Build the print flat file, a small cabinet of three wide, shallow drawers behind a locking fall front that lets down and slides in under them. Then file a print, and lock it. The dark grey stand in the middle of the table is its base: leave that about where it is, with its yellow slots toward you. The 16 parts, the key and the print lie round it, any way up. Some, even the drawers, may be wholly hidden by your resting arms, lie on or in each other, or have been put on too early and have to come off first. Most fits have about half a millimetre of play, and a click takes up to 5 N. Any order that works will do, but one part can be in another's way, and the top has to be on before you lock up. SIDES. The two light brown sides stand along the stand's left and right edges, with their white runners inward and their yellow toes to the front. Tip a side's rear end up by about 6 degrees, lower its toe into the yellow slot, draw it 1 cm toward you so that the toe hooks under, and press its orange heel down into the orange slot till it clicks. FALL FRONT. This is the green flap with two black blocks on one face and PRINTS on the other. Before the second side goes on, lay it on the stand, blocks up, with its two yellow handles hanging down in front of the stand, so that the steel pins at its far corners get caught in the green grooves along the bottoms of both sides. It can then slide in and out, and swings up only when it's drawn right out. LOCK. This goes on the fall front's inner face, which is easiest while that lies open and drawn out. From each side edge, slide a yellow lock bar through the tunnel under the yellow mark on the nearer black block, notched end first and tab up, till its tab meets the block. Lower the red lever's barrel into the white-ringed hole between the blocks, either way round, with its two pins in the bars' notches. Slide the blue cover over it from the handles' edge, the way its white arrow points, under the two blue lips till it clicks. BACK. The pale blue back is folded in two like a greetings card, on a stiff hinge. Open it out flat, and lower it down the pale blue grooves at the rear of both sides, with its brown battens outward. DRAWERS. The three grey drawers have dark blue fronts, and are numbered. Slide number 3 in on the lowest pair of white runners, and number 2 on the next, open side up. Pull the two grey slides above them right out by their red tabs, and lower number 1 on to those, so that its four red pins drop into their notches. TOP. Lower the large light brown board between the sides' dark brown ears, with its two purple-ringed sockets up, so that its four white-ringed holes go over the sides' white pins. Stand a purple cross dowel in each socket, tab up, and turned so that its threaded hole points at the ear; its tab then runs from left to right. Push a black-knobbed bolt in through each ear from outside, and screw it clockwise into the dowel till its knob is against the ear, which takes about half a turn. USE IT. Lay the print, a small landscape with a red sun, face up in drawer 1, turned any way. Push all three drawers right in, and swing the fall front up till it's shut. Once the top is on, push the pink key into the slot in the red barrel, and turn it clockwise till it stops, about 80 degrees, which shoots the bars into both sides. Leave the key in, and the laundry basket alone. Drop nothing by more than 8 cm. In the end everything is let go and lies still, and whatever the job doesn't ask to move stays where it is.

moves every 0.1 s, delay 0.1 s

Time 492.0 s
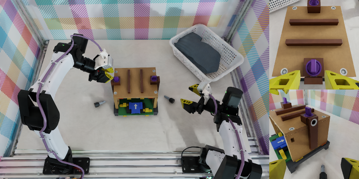C560 R552696358422521559560499580068 L474685376577563501502499400030

hold
hold
hold
hold
